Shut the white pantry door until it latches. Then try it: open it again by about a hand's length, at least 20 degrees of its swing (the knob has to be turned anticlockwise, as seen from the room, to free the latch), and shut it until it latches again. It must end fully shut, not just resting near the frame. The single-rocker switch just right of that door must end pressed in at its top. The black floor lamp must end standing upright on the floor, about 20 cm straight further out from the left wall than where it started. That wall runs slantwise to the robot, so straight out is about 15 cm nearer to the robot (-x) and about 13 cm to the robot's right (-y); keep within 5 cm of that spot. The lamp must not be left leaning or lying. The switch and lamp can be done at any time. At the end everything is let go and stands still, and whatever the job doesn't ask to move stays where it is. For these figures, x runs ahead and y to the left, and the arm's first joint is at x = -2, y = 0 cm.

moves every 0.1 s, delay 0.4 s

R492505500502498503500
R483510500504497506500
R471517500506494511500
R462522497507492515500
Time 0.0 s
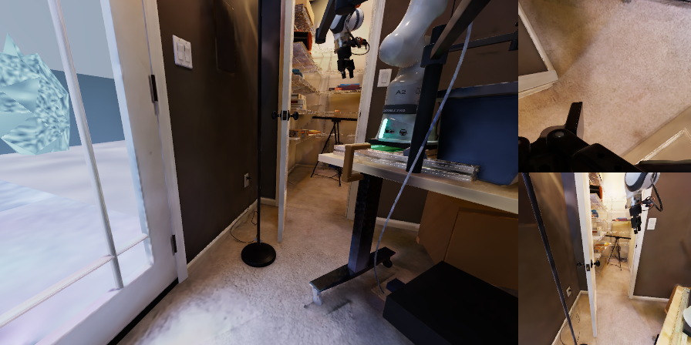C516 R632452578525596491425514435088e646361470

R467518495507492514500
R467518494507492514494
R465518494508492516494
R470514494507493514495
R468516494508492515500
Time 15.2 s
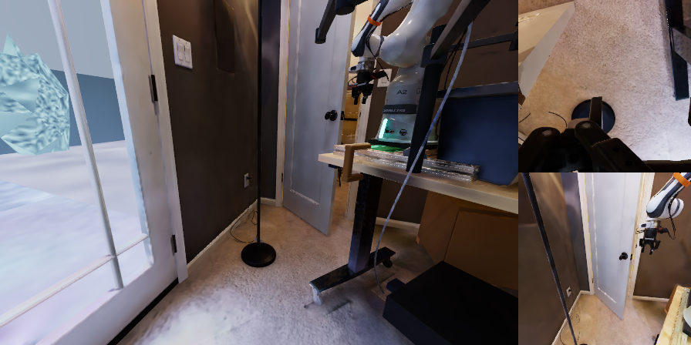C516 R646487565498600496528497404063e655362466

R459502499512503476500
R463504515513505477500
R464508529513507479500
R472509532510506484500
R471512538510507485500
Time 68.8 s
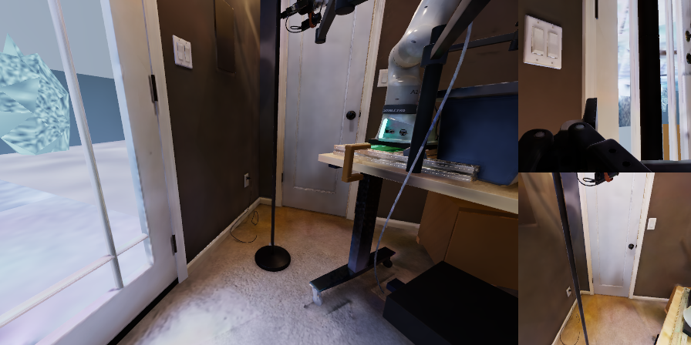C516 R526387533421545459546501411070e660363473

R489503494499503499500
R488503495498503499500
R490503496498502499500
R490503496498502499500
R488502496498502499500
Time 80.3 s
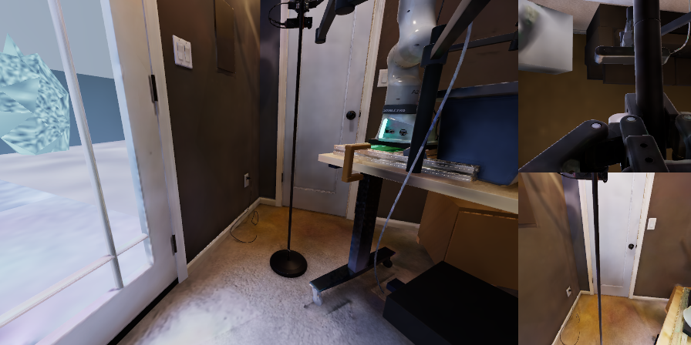C516 R547388512487546412599501486017e629364486

R494501490
R495501492
R497501494
R498501496500500501540
R499501496500500501540
R499501496500500501540
R498500496500500501540
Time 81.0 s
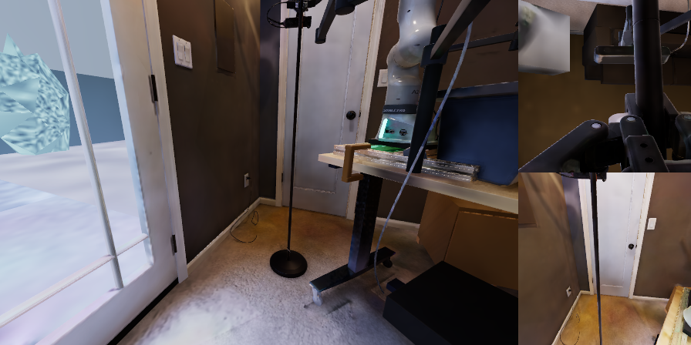C516 R546388510488546412599499487017e628364486

R498497496500500502532
R497495498500500503523
R497495500500501503514
R497496501500501502505
R497498501
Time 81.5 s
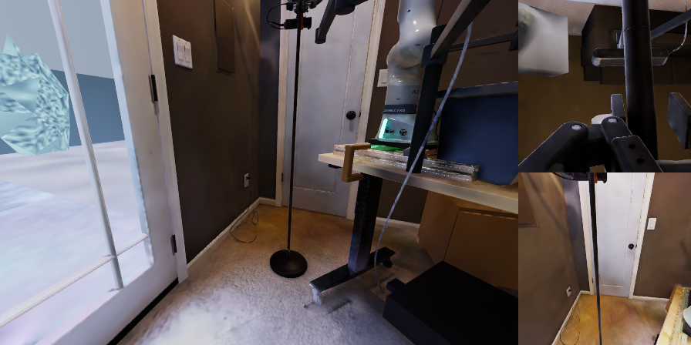C516 R546389509489546412599498487041e629364485

R497499501
R497500500
R497500500
R498500500
hold
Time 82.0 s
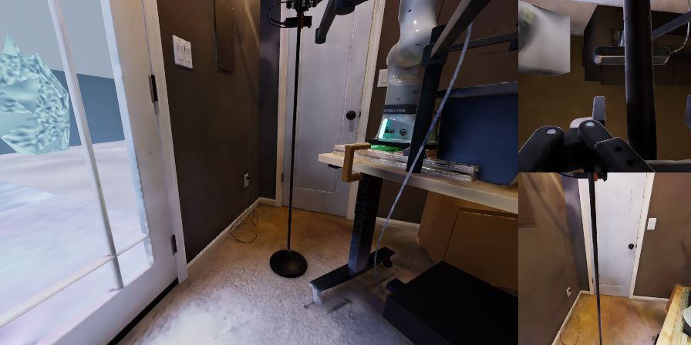C516 R546388509488546412599500486060e630364485

hold
R500500510500500500510
R502500519500500500510
R504499531500500500508
R506498539
R507498540
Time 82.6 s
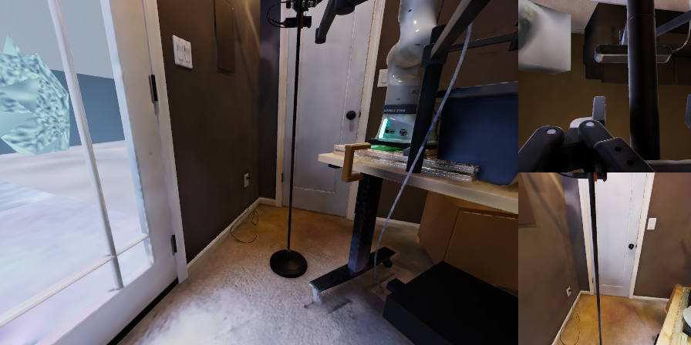C516 R546388509488545412599500486061e629364485

R505499531502497499500
R504490531502496499500
R505480533502496499500
R505482528503496498500
R505491522504497497500
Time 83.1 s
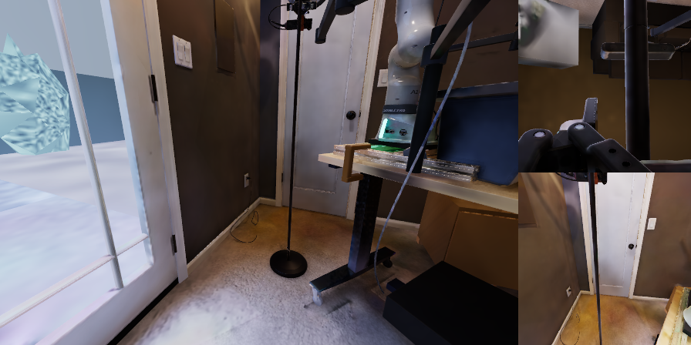C516 R547387516484544411599501483070e626365488

R504498514503497496500
R502500508502497496500
R503500506502498496500
R504500505502498496500
R503500505502499497500
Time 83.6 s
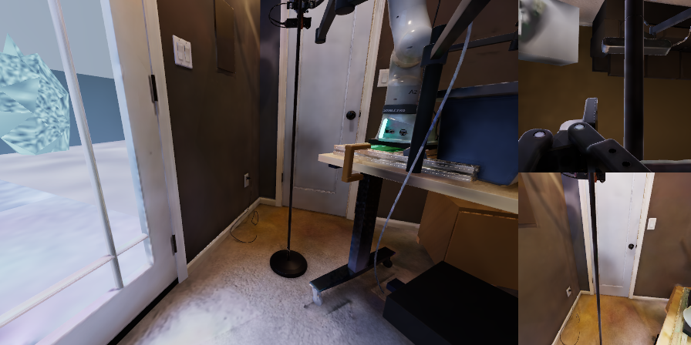C516 R547382525484543411599503484070e619369495

R502499503
R501499502
hold
hold
hold
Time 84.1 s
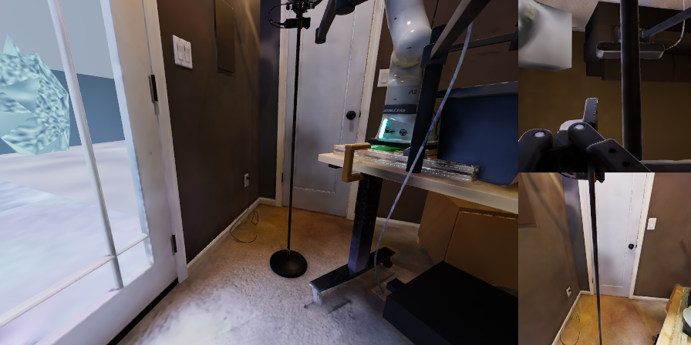C516 R548382526488545411599500486070e616371497

hold
hold
hold
hold
hold
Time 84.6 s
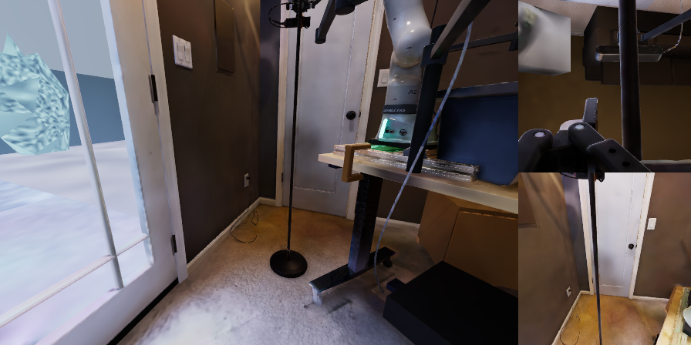C516 R548382527488546412599499486070e615372497

hold
hold
hold
hold
hold
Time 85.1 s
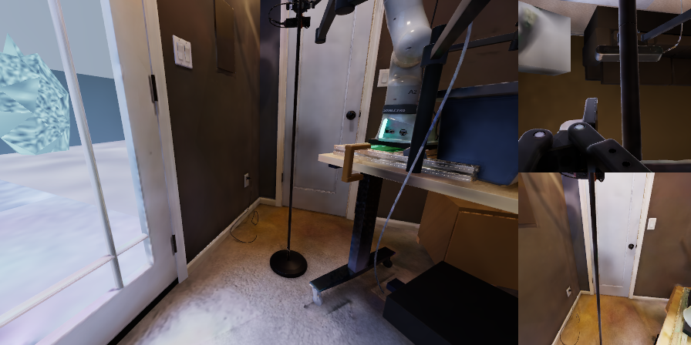C516 R548382527488546412599499486070e615372497

hold
hold
hold
hold
hold
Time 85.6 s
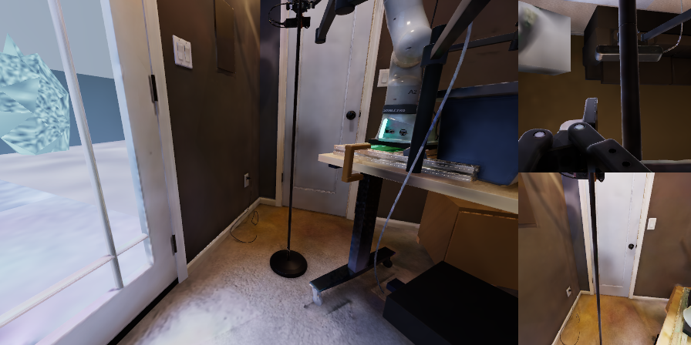C516 R548382527488546412599499486070e615372497

done
